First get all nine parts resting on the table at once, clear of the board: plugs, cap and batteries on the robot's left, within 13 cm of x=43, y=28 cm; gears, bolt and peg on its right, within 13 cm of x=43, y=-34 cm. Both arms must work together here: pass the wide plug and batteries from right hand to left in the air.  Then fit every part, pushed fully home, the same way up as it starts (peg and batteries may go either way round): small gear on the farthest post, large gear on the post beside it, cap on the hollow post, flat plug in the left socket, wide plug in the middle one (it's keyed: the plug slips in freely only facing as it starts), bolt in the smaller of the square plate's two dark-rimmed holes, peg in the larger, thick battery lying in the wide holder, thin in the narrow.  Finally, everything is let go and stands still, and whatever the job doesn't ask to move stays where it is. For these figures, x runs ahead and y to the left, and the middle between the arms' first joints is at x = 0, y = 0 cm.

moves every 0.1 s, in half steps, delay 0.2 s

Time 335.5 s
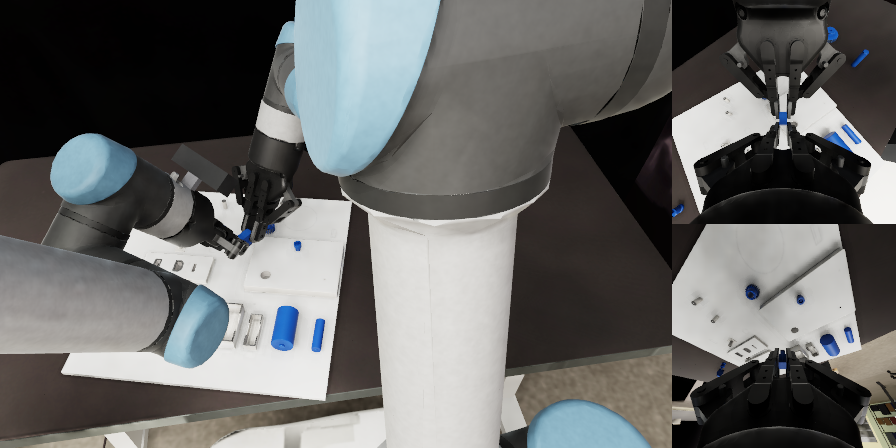C547 R468651386467587462575499434012 L463651380533586538575500434011

R500500500500500500533
R500500500500500500533
R500498500500500500522
R500498500500500500509
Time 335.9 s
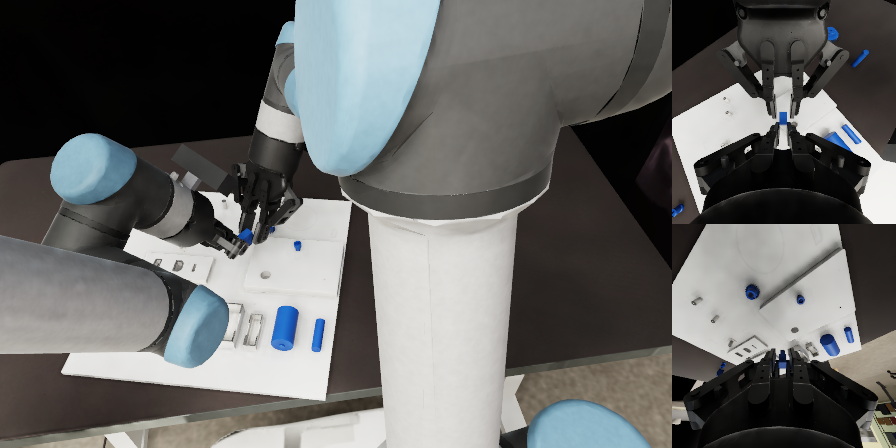C547 R468651386467587462575500434029 L463651380533586538575500434011

hold
R505486508
R509472513
R525440524500498500500
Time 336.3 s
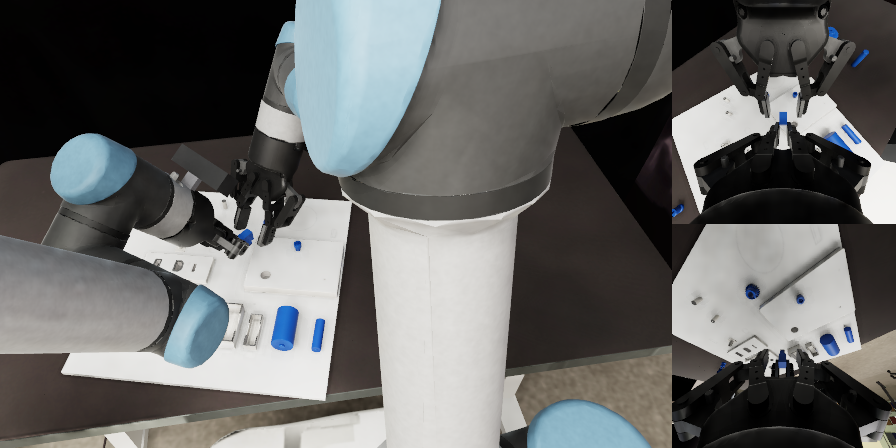C547 R468651386467587462575499434045 L463651380533586538575500434011

R535420531500494500500
R546472479502462500500 L483500506
R548540421502434500500 L463500510
R548590378502416500500 L418502523
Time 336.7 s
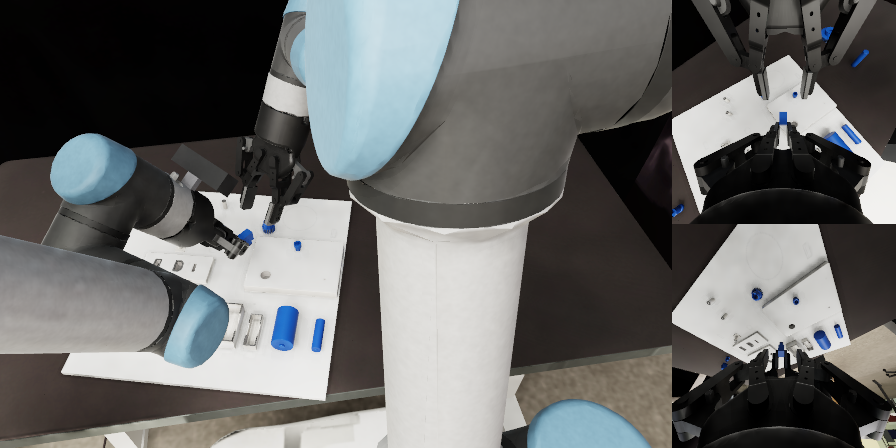C547 R472641389469586461577499436045 L463651380533586538575500434011

R544584385500420500500 L385502532
R533562414500440500500 L357506541
R522544441500458500500 L353508541
R510520477500482500500 L351514541
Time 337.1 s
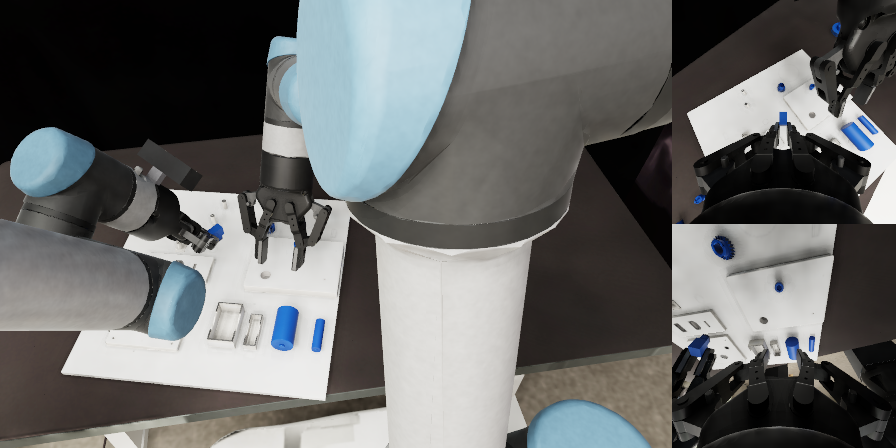C547 R480654370489587451598500478045 L448651384533586538575500434011

R505510489500492500500 L349516542
L351522539
L353526539
L373542535
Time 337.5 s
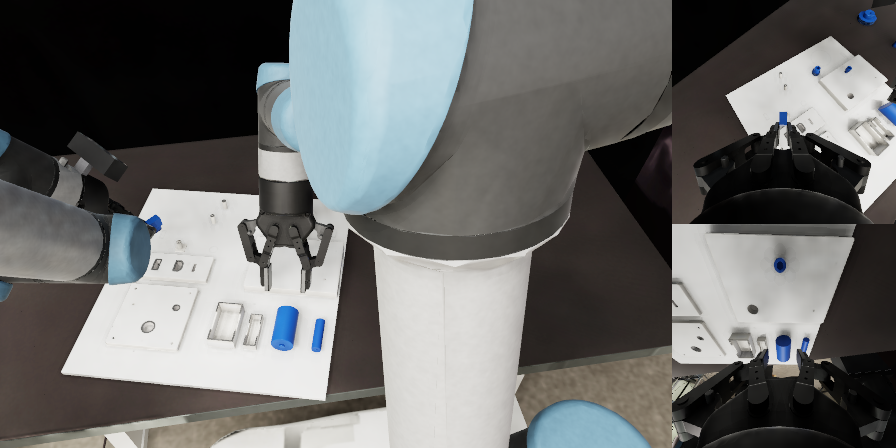C547 R482657365495587450600500491045 L421654392533586538575500434011

L391554531
L439564516
L473564507
L500548500
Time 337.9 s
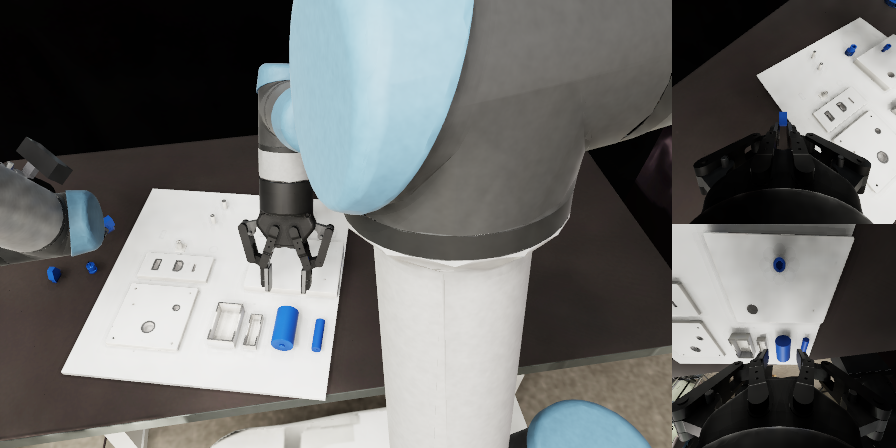C547 R482657365495587450600500491045 L399662398533586538575500434011

L500534500
L500514500
L500508498
hold
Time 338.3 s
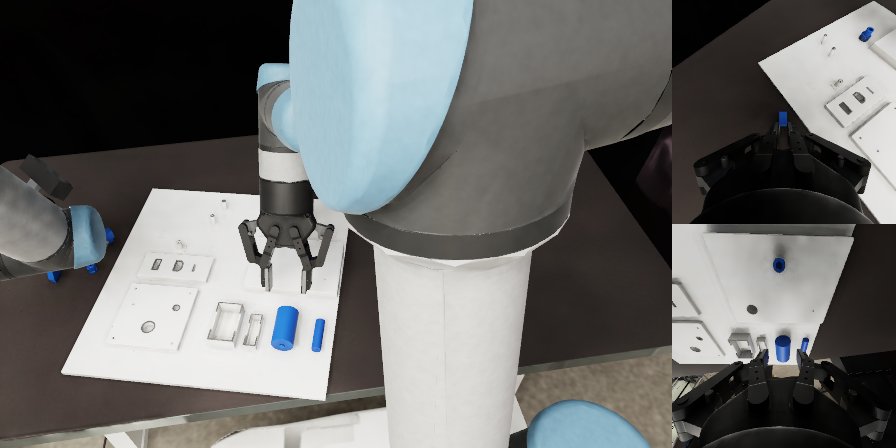C547 R482657365496587450600500491045 L398669398533586538575500434011

hold
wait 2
R499514492 L500500500500500500515
R498526484 L500500500500500500515
R497544474 L500500500500500500515
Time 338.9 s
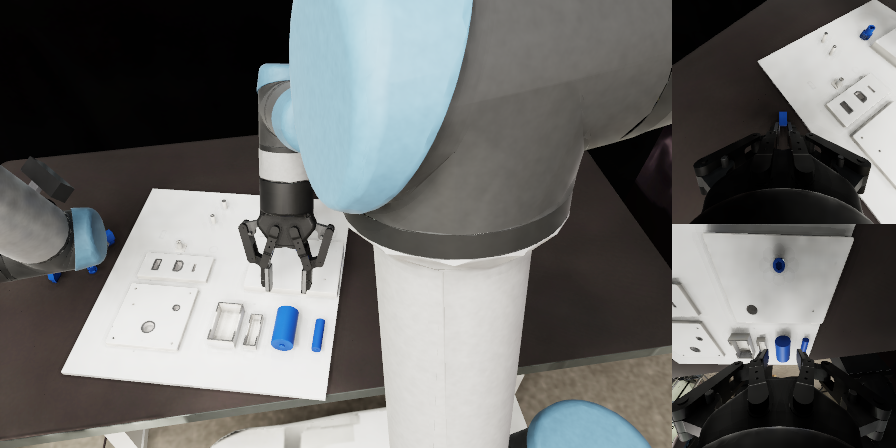C547 R482658365496587450600500491045 L398670398533586538575500434011

R497550470 L500500500500500500506
R495546472 L495488494
R496534478 L491474489
R497518488 L482450478
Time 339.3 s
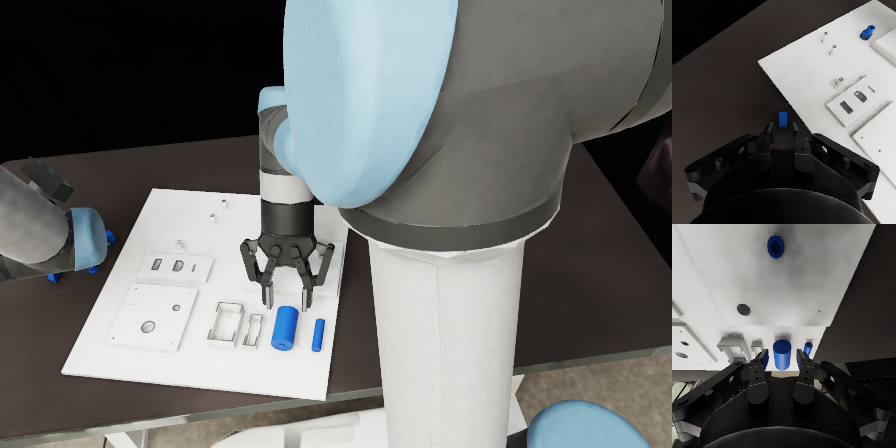C547 R482665361496587450600500491045 L398670398533586538575500434026

R497510492 L475434472
R498504496 L477440476
R498502496 L484456484
L493478495
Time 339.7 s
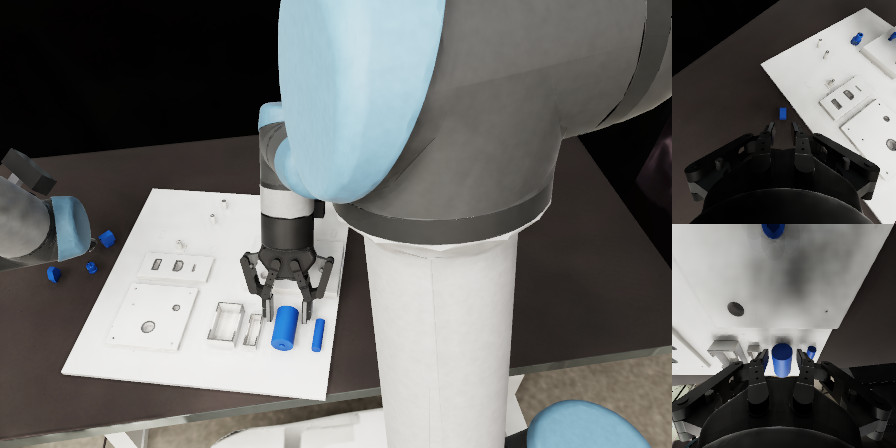C547 R481669359496587450600500491045 L394662394533587538575500434026

L496486498
R498498498500500500460 L498494502
R498496498500500500460 L498494502
R500496500500500500460 L500494502
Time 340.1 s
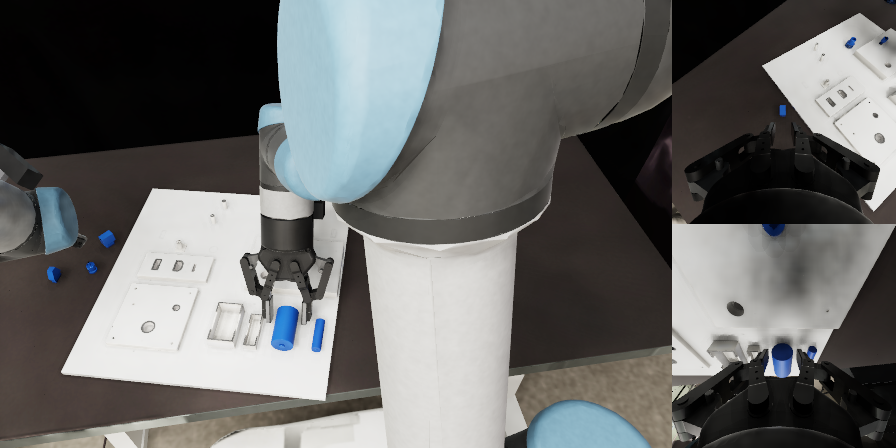C547 R481669359496587450600500491044 L393659393533587537575500434026

R500498500500500500470 L500494502
R500498502500500500470
R500498502500500500470
hold
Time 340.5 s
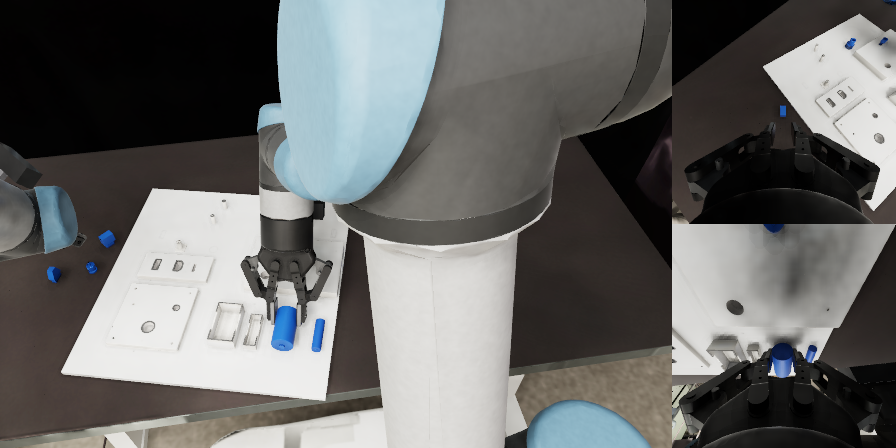C547 R481669358496587450600500491030 L393658393533586538575500434026

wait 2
R498482502 L516494496500500500529
R500466502 L531490493500500500529
R491436515502510500490 L575476482500500500526
R483418530502520500490 L604468473500500500514
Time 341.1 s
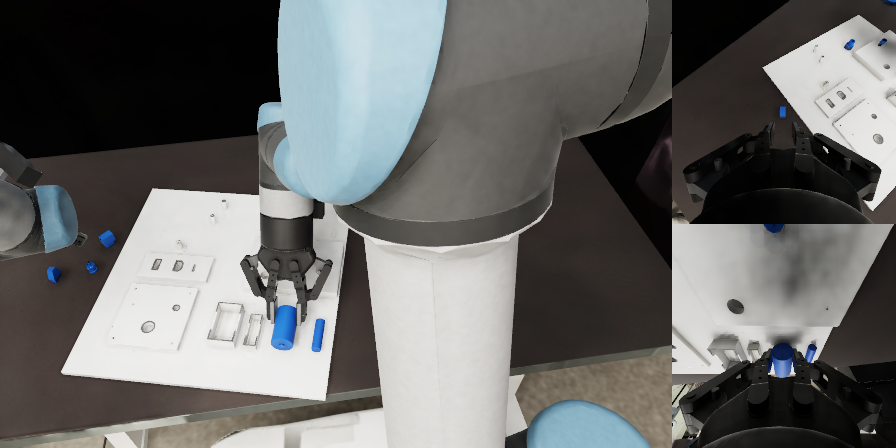C547 R481667359496586450600499491030 L394657393533586538575500434035

R457426571500548500490 L633460466
R442448600500568502490 L635462464
R435472611500578502490 L641466463
R442478602500572500490 L641468463
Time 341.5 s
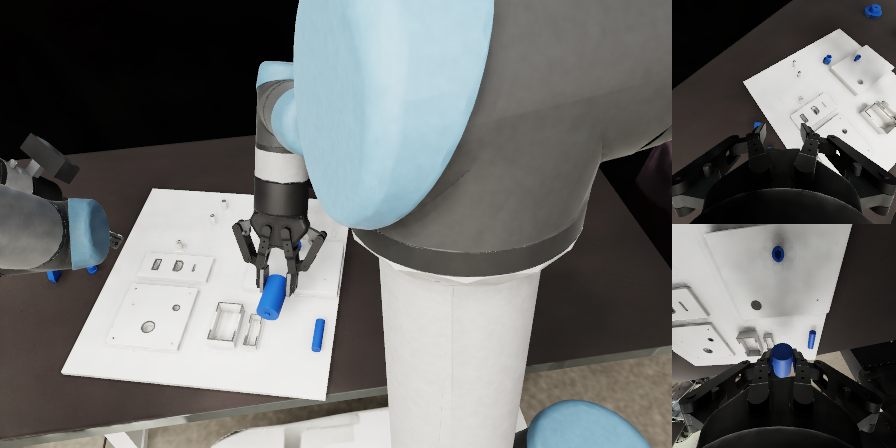C547 R477655366487587452596499473030 L413651388533586538575500434055

R459488573500552500490 L643476463
R473492551500534500490 L641480463
R488498521500514500490 L629488465
R495500511498506500490 L618488470
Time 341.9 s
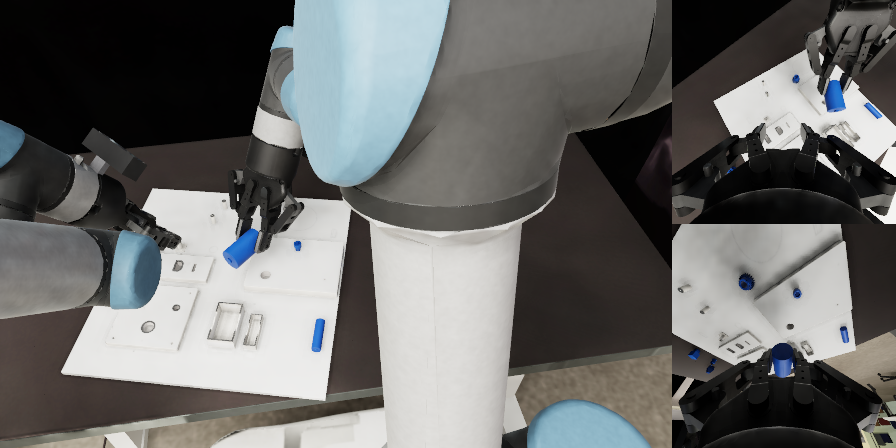C547 R467651383469587461578500437030 L438645382533586538575500434055

L582494477
L557496484
L521502492
L508502495
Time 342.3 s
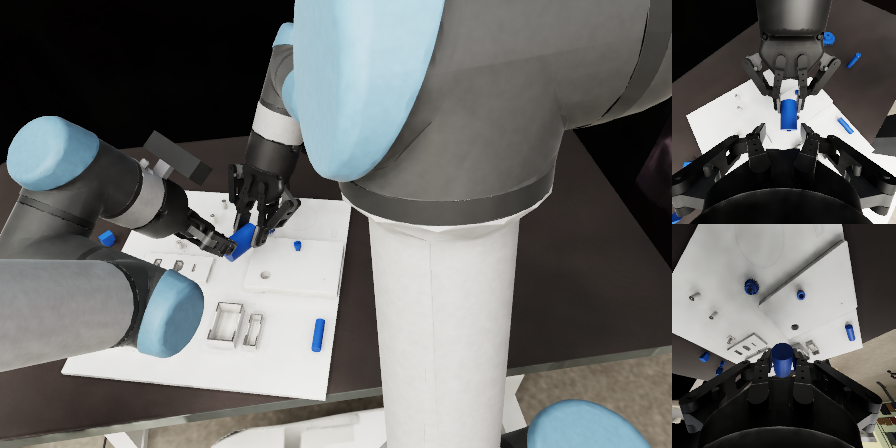C547 R466651384467587462575500434030 L457643377533586538575500434055

L498504498
L498504498
L500506498
L500504498
L500504498
hold
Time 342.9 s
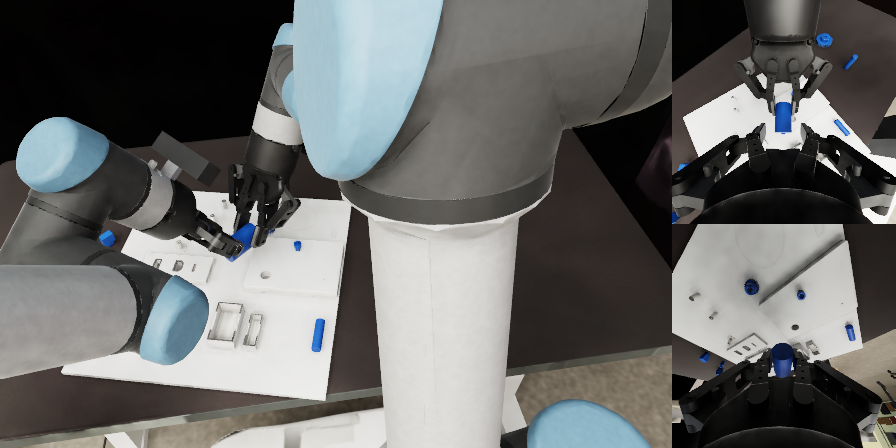C547 R466651385467586462575500434030 L459643377533586538575500434055

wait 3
L505518508
L512534515
L514542519
L514536515
L509522509498500500494
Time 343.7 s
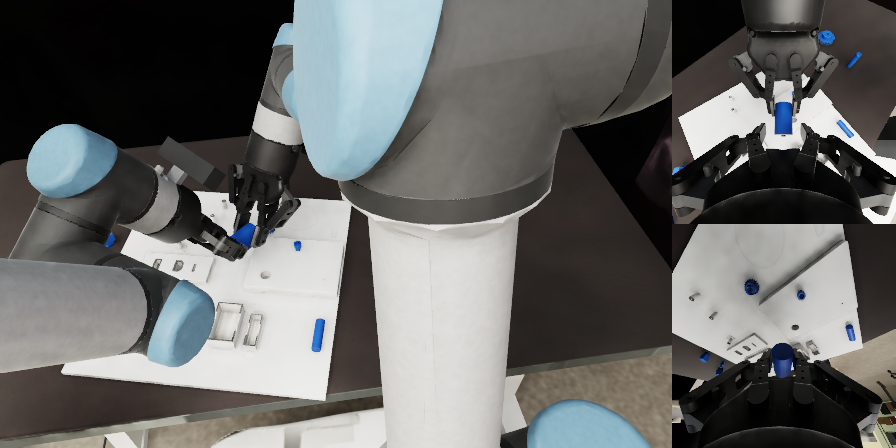C547 R466651385467586462575500434030 L461647378533586538575500434055

L507514505498500500494
L502504502500500500490
L502502502500500500495
L502500502500500500492
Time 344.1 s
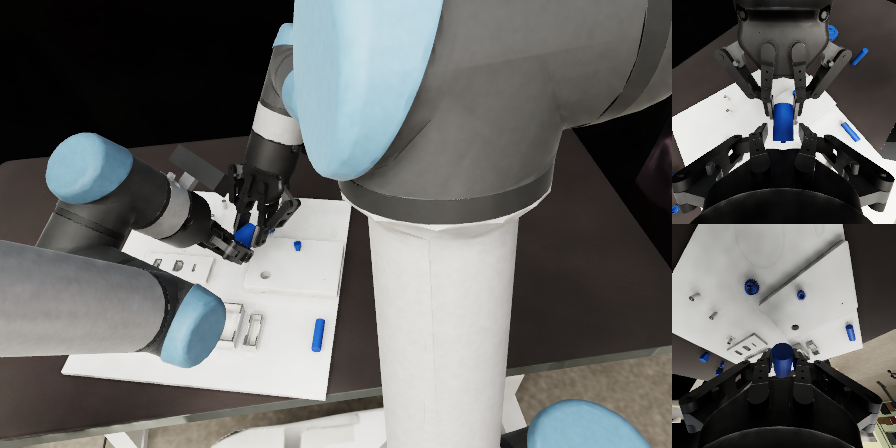C547 R466651385467586462575500434030 L462651380533587537575500434049

L502500502
L502498500500500500460
L502496500500500500460
L500496500500500500462
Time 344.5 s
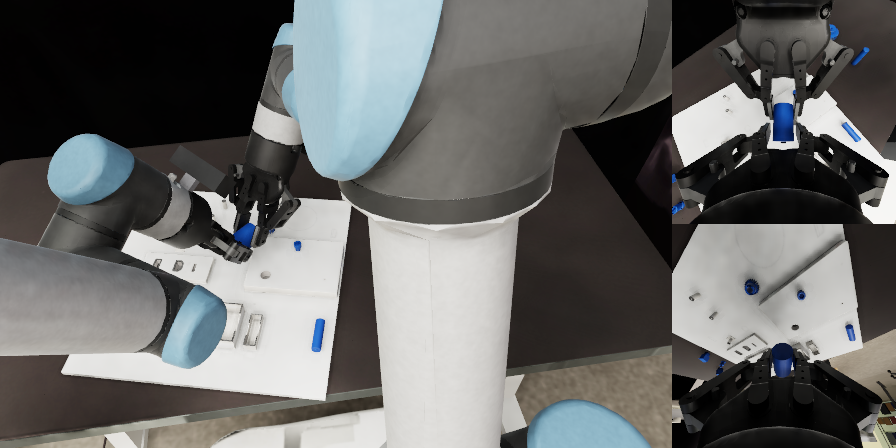C547 R466651385467586462575500434030 L462651380533587537575500434039

L500498502500500500470
L500498502502500498470
L500498502502500500470
hold
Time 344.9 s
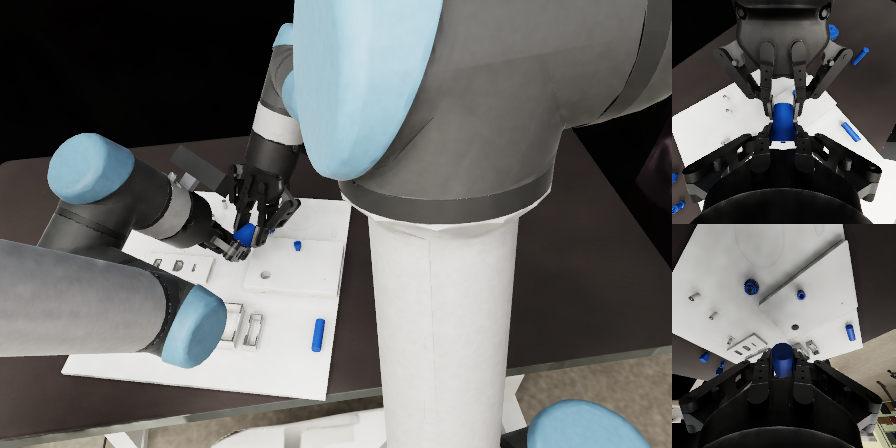C547 R466651385467586462575500434030 L462651380533587537575500434030

hold
hold
hold
R500500498500500500531
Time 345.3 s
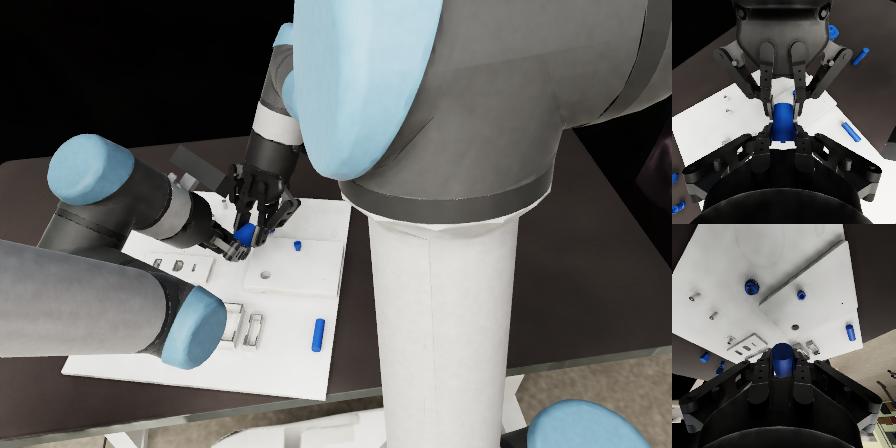C547 R466651385467586462575500434030 L462651380533587538575500434030

R500500498500500500531
R500500498500500500531
R500500500500500500523
R500500500500500500511
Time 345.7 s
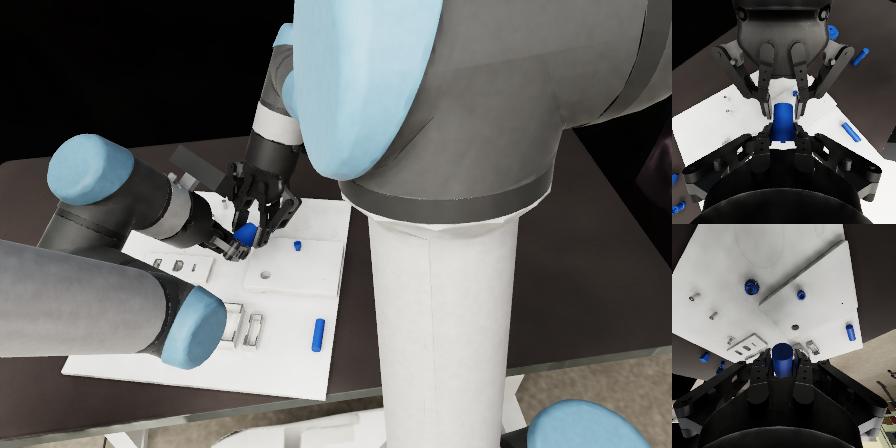C547 R466651385467586462575500434044 L462651380533587538575500434030

hold
R504486504
R509474509
R523444524
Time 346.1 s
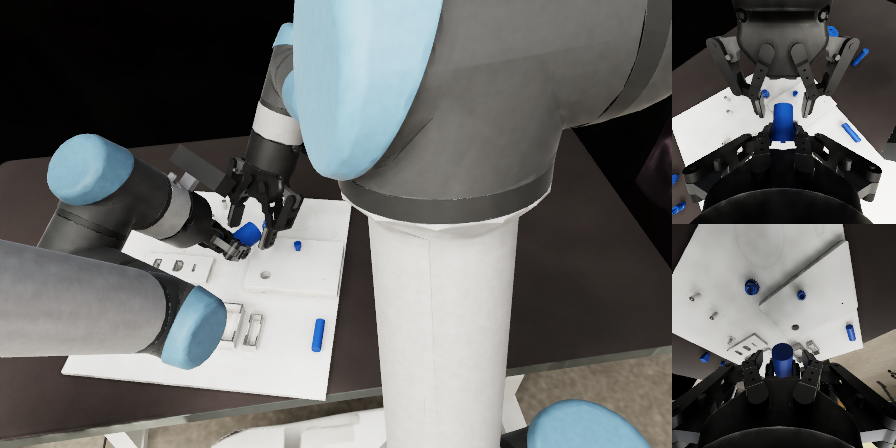C547 R466651385467586462575500434061 L462651380533587538575500434030

R530424535
R557456492502478500476
R576502440502456500476
R590556396502438500477 L479500496
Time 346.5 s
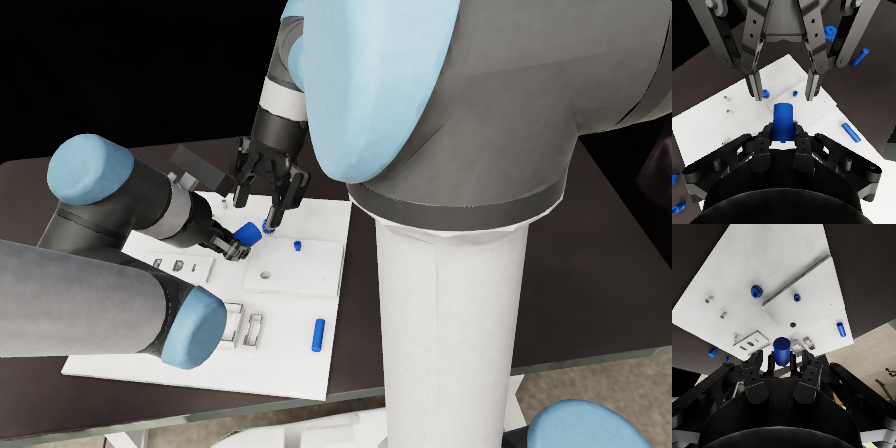C547 R470642388467586461576499435060 L462651380533587538575500434030

R586572395502438500493 L457502492
R576586402502440500500 L406502482
R569584412500444500500 L371504473
R548562441500460500500 L342506466
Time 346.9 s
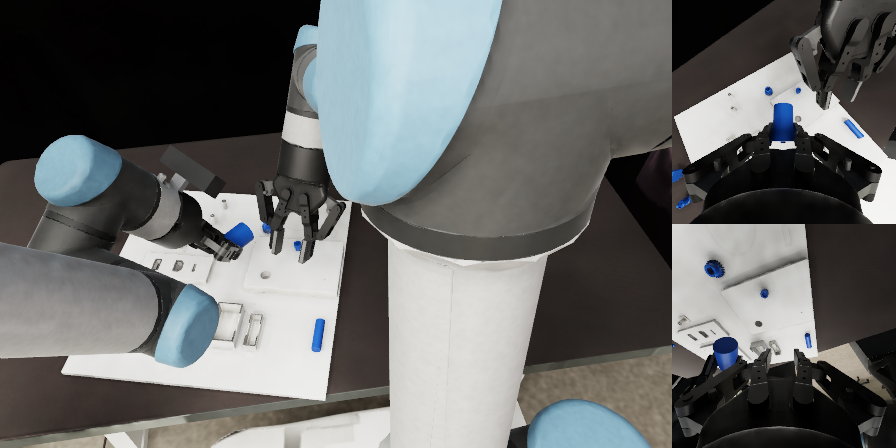C547 R485651372482587453593500464037 L457651379533586538575501434030

R534544458500472500500 L340510466
R514518482500488500500 L336514465
R507508491 L337518465
L340524466
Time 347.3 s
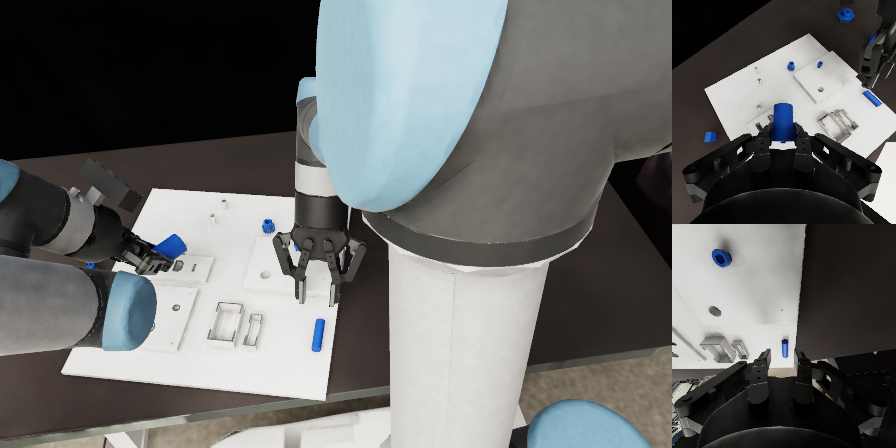C547 R493661361494587451599500487037 L430652374533586538575501434030

L340528468
L358542472
L375554475
L428570483
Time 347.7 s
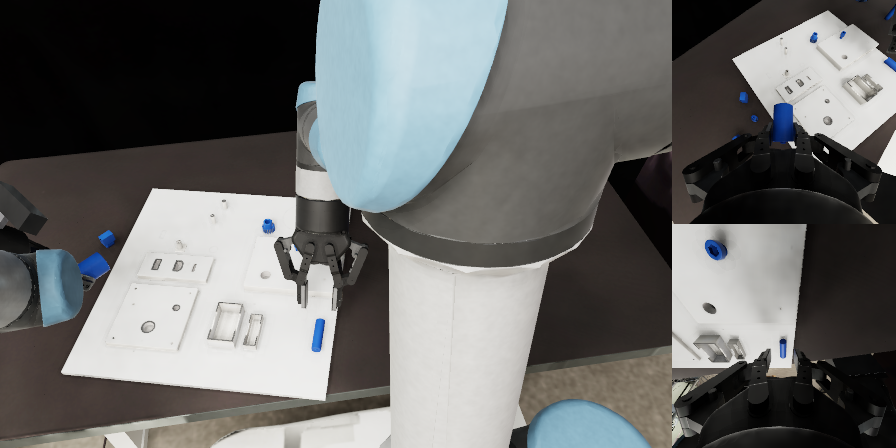C547 R494662361495587450599500489037 L401656369533586538575501434030

L467574491
L500560498
L502542498
L502518498
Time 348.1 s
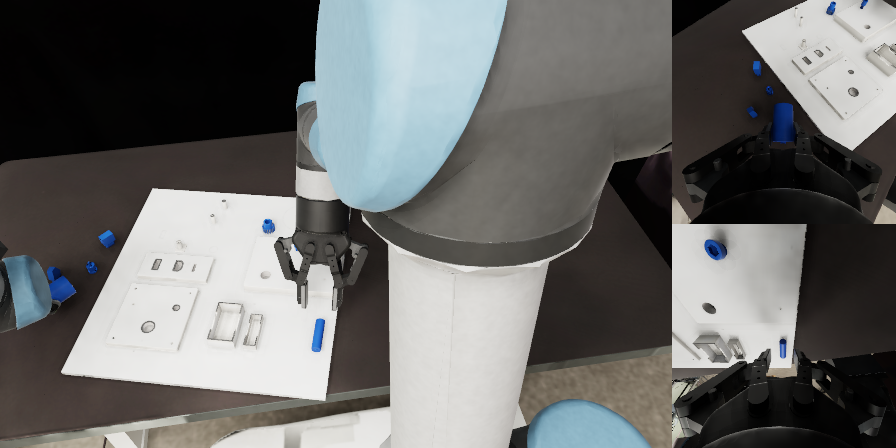C547 R494662361495587450599500489037 L389667366532586538575501434030

L504510496
L502504496
L502504498
L502502498
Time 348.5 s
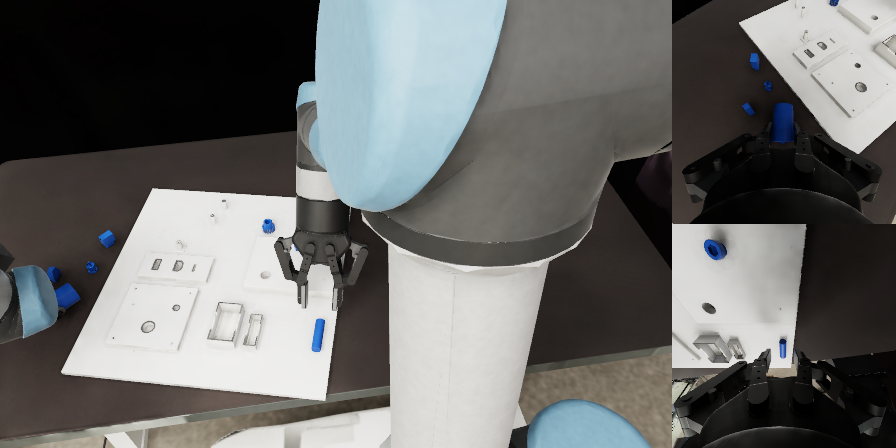C547 R494662361495587450599500489037 L389670366533587538575501434030

L504502498
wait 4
R499516492 L500500500498500498515
R498532482 L500500500498500498515
R498540478 L500500500498500500515
R496534480 L500500500500500500508
R497522486500500500494 L493484495
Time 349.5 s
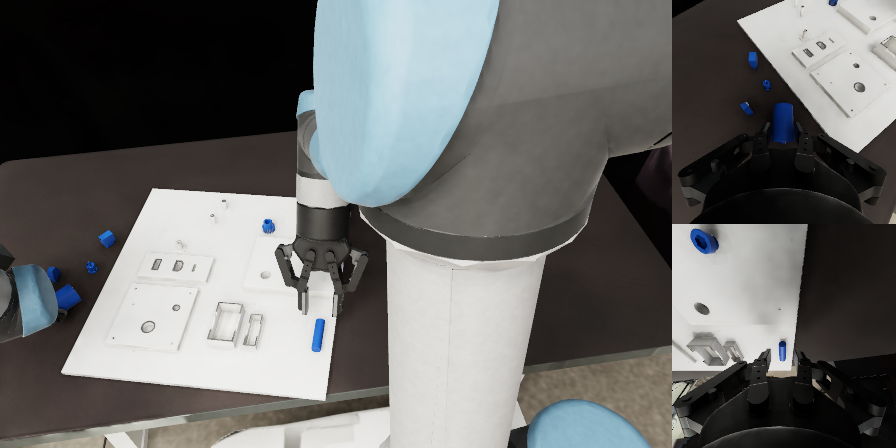C547 R494665359495587450599500489037 L389670366533587537575499434041

R497512490500500500494 L489470487
R498504496500500500489 L478444478
R498502498500500500495 L473428473
R498502498500500500491 L473432477
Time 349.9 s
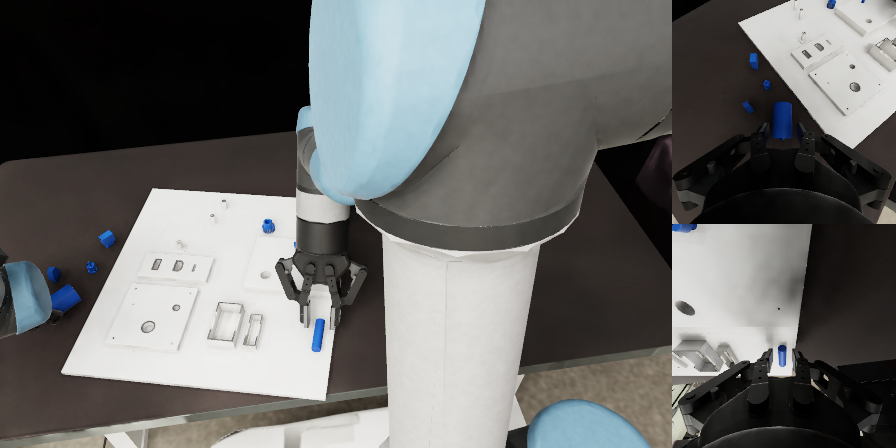C547 R494669357495587450599500489031 L388668364534587537575499434045

L480450482
R498500498500500500475 L489478493
R498498498500500500479 L494488499
R500498498500500500481 L498496502
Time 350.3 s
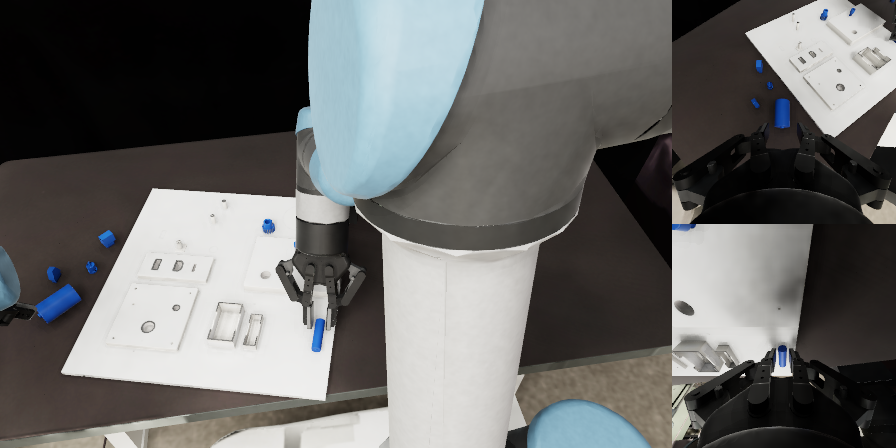C547 R494669357495587450599500489021 L384658360534587537575499434045

R500498500500500500488 L498496502
R500498500500500500488 L498496502
R500498500500500500488
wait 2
R500478500 L519494504500500502492
R500456500 L539490508500500502492
R480428524502514502490 L588476519500500500493
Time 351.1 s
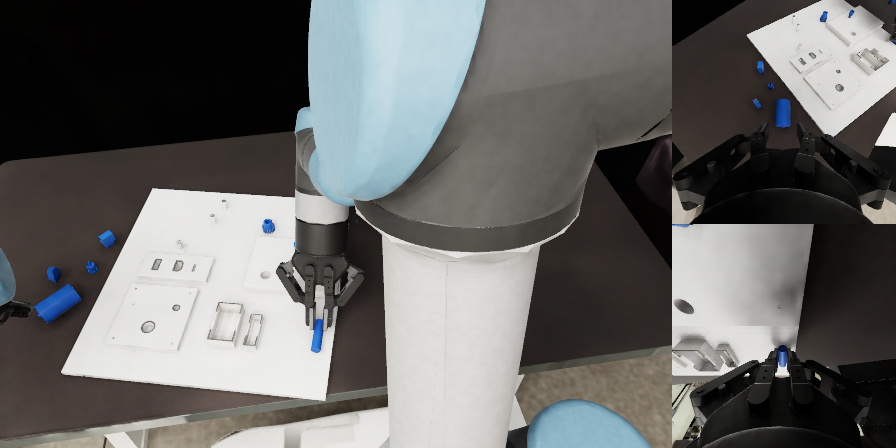C547 R494669357495587450599499489013 L384657360533587537575499434044

R461418546502528502490 L621468526
R425434588502550500490 L650464531
R405458608500564500490 L654466532
R396478619500570500490 L658470532
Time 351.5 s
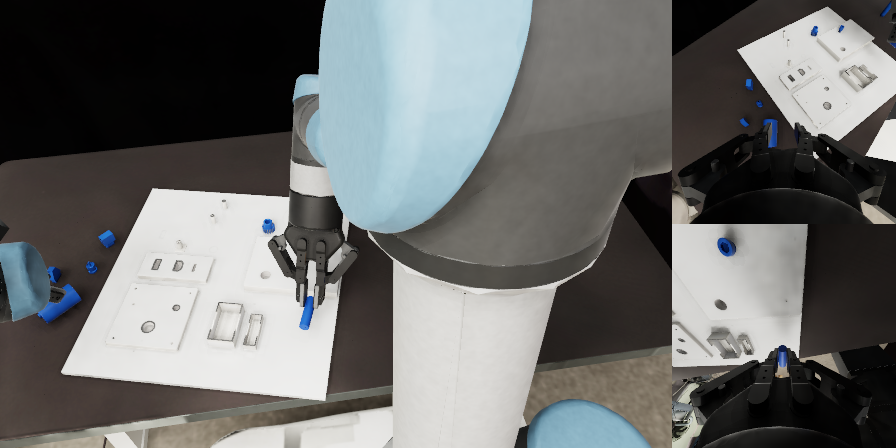C547 R489657362489587452598500478013 L400652364533587537575499434037

R403482611500566500490 L658472532
R430488582500548500490 L658478532
R451492555500532500490 L658482532
R480498524500514500490 L648490529
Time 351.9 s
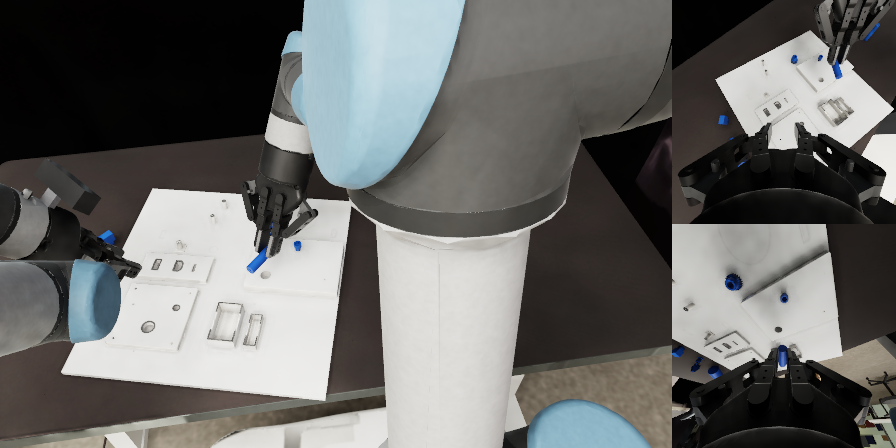C547 R472652381471587460581500442013 L428646370533587537575499434037

R491500511 L638492528
L599494522
L570496515
L529500505
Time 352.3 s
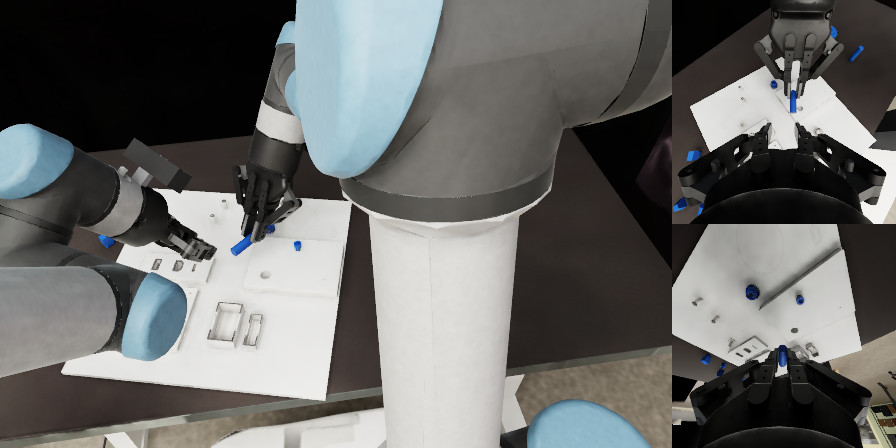C547 R468651386467587463575500434013 L453644375533587537575499434037

L512502503
hold
hold
hold
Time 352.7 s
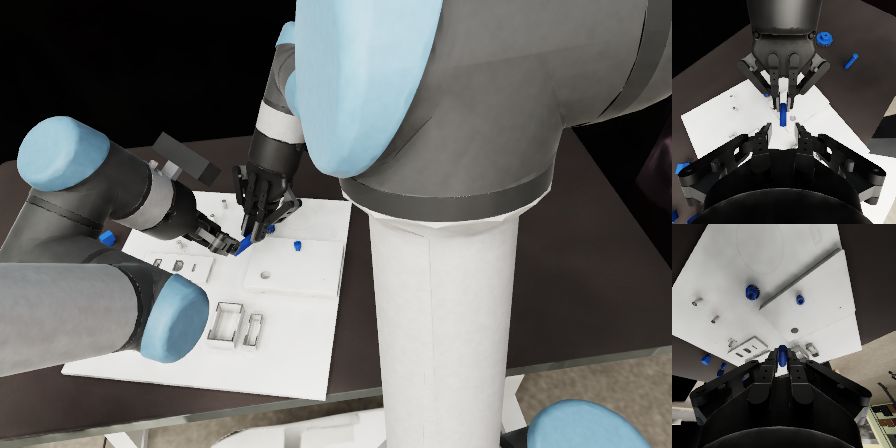C547 R468651386467587463575500434013 L459643377533587537575499434037

hold
L509518507
L516536514
L518544518
L514540517
L507526509500502502494
L505516506500502500494
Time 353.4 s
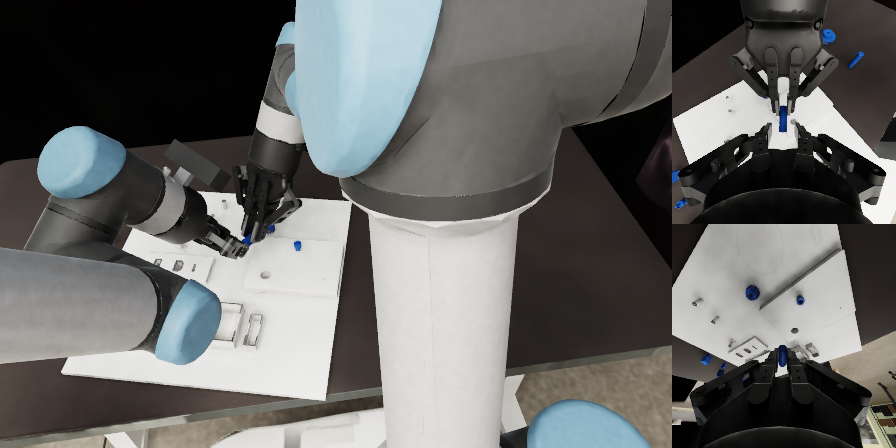C547 R468651386467587463575500434013 L462649379533587537575499434037

L502506500500502500490
L502504500500500500495
L500502498500500500492
hold
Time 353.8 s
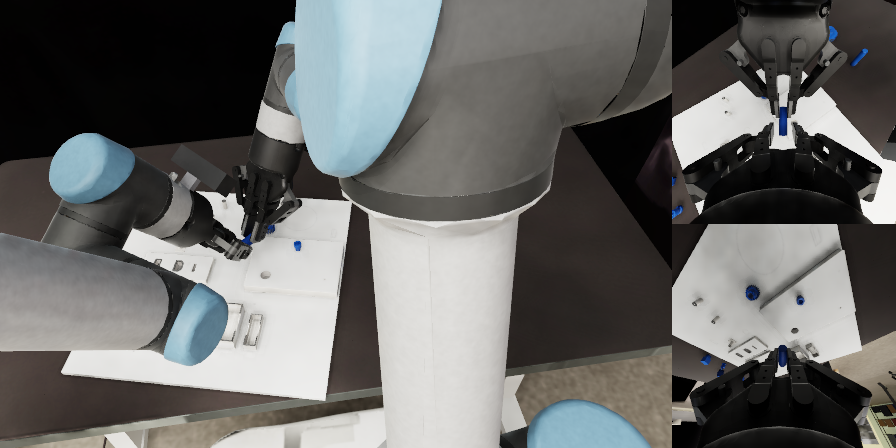C547 R468651386467587463575500434013 L463651380534587537575499433028

L498502498500500500475
L500502498500500502478
L500500498500500500481
L500500498498500500488
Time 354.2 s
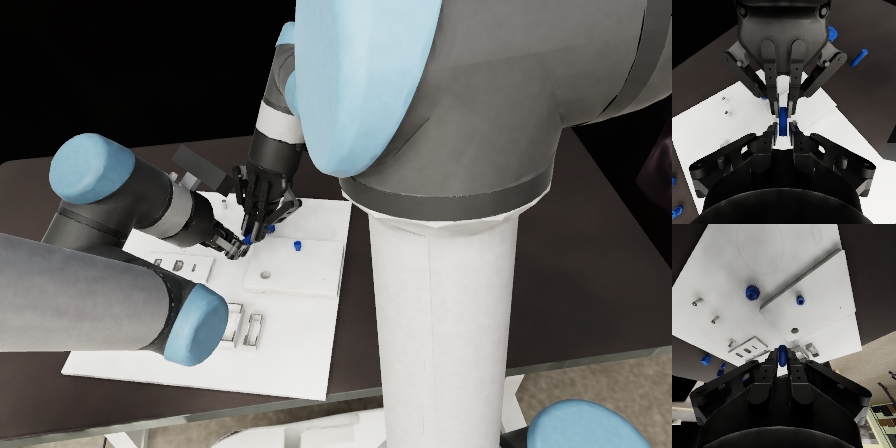C547 R468651386467587463575500434013 L463651380534586537575500434016

L500500498498500500488
L500500498500500500488
hold
hold
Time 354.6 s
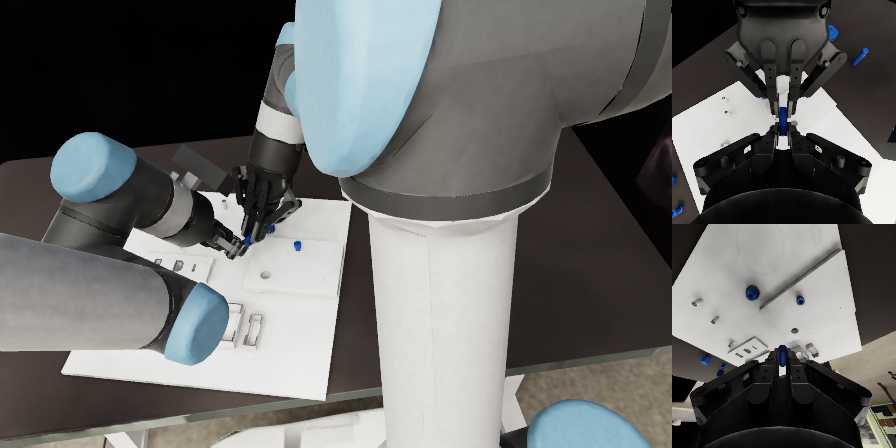C547 R468651386468587463575500434013 L463651380533587537575500434013

hold
hold
R500500502500500500530
R500500502500500500530
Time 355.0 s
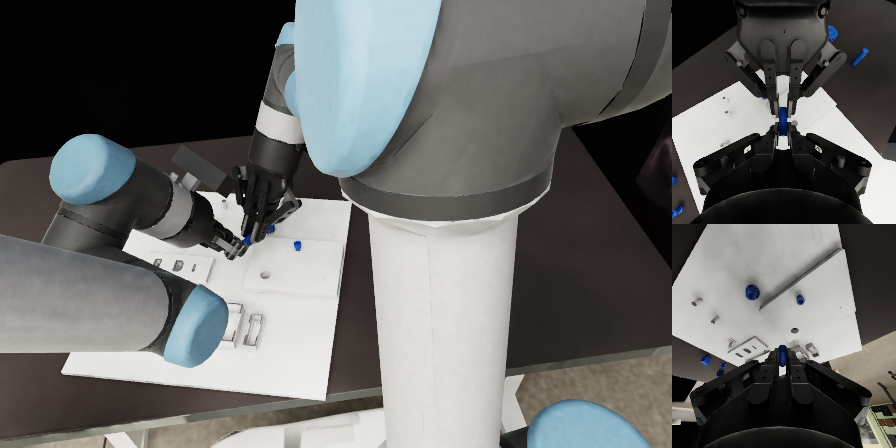C547 R468651386467587463575500434013 L463651380533587537575500434013

R500498500500500500530
R500498500500500500519
R500498500500500500507
hold
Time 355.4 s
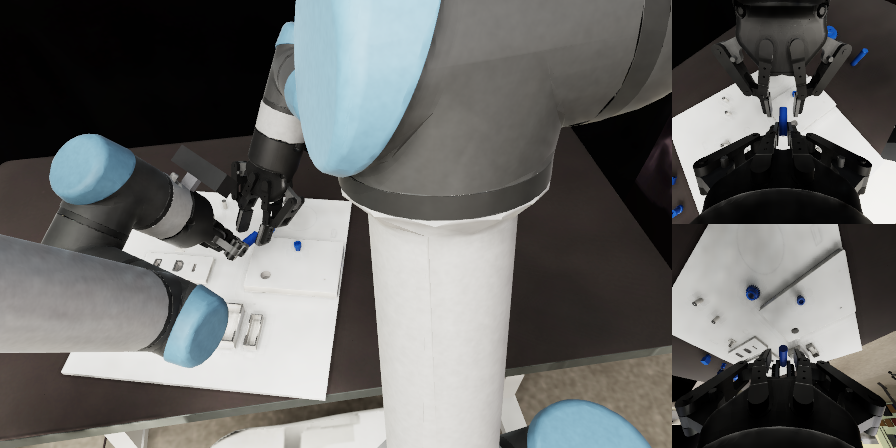C547 R468651386467587463575500434039 L463651380534587537575500434013

R504488504
R509478509
R520450520
R527432529
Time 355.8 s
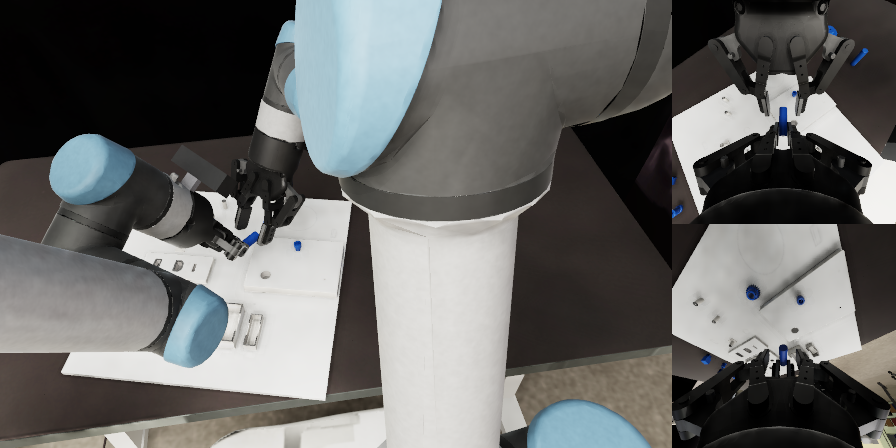C547 R468650386467587463575500434043 L463651380534587537575500434013

R537458530515480490492 L477500492
R543500526528460481492 L456500482
R548550513543440473493 L406500463
R547568509549434473500 L374498449
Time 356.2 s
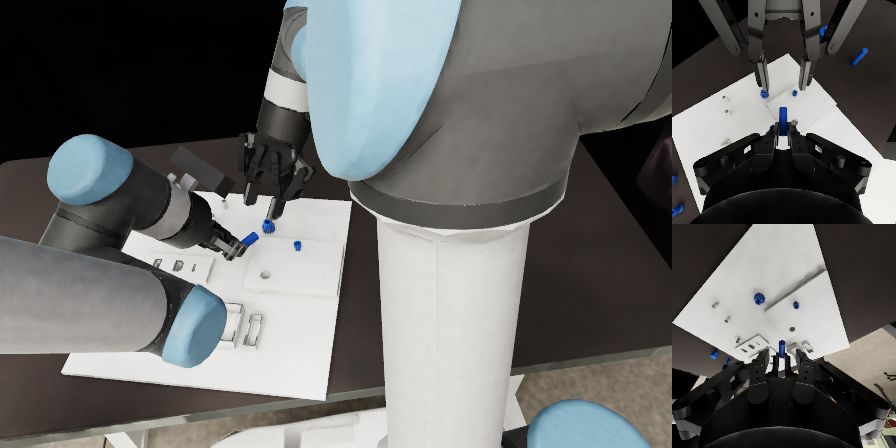C547 R473643391472589465579500438038 L461651379534587537575500434013

R540576502550436479500 L345500438
R535568504547442485500 L345502436
R524546502533460493500 L343508436498500502490
R516530500524472496500 L343510436
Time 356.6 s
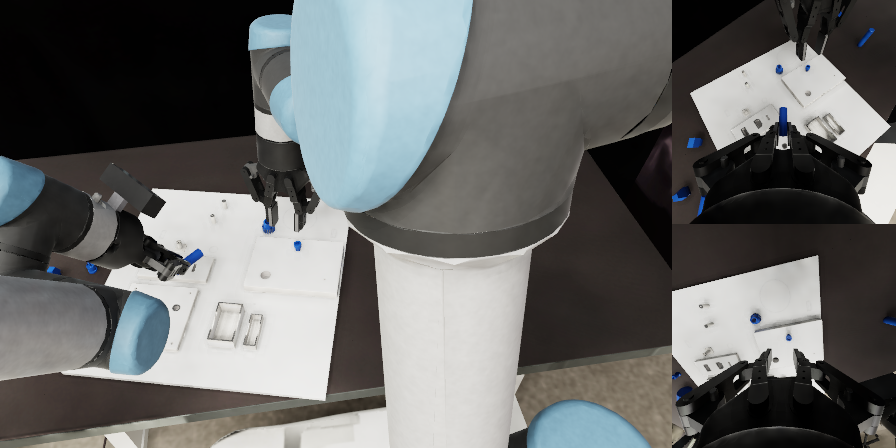C547 R481654393496599487596500473035 L438651370534587537575499434013

R506512497510488499500 L341516438
R502506498504494500500 L343520438
L362538446
L381554454
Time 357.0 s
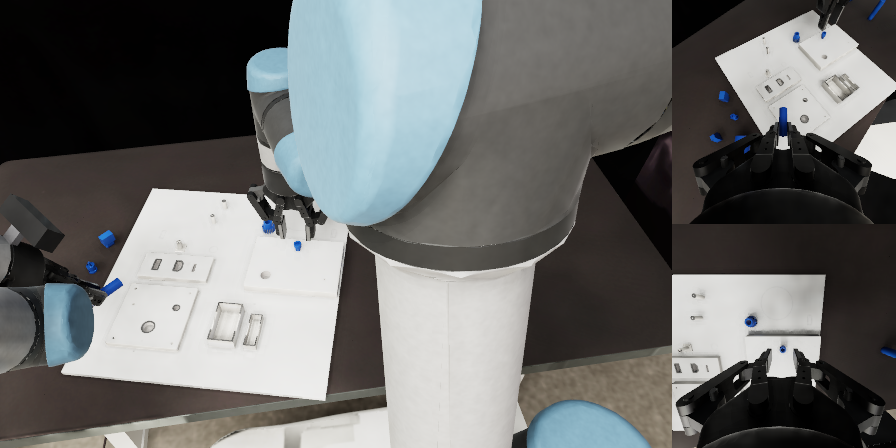C547 R484660393500600500599500489035 L410654358533587536575499434013

L431572477
L467576491
L498560502
L500540502
